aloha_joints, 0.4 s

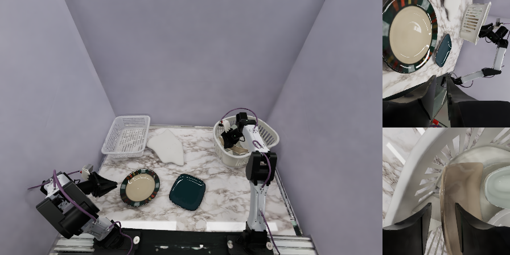R joints 0 131 125 -63 -28 -46, 501 -245 131, 29 47 -83, 79 -60 -7, 42. L joints 55 84 52 -76 62 22, 198 349 167, 63 -62 -46, 33 -32 89, 19. Camera -127 -23 902, 71 1 -71, 3 -100 2
[0.961, 1.473, 0.904, -1.334, 1.083, 0.377, 0.21, 0.001, 2.289, 2.179, -1.108, -0.486, -0.809, 0.47]

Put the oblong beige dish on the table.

[0.961, 1.473, 0.904, -1.334, 1.083, 0.377, 0.20, 0.001, 2.288, 2.177, -1.108, -0.486, -0.815, 0.00]
